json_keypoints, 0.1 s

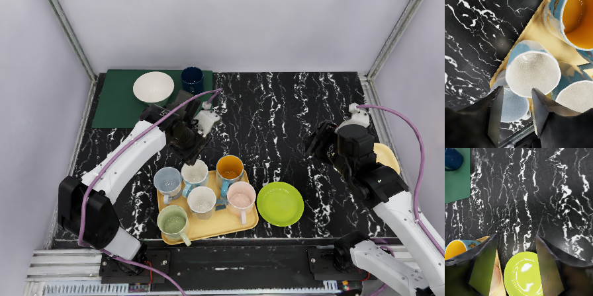R 275 -209 241, 88 11 -47, -8 -92 -37, 49. L 271 145 168, 26 -26 -93, -70 -71 1, 35. Camera -164 53 958, 51 -1 -86, -1 -100 0
{"right": {"points": [169.5, -222.4, 297.1, 277.4, -176.8, 253.8, 271.9, -240.7, 228.0]}, "left": {"points": [240.5, 176.1, 279.4, 251.8, 125.2, 167.8, 290.4, 164.5, 167.4]}}

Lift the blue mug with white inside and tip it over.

{"right": {"points": [169.5, -222.4, 297.2, 277.4, -177.4, 253.6, 271.9, -240.1, 228.3]}, "left": {"points": [249.0, 187.1, 237.9, 260.7, 136.9, 126.1, 298.6, 176.3, 125.8]}}
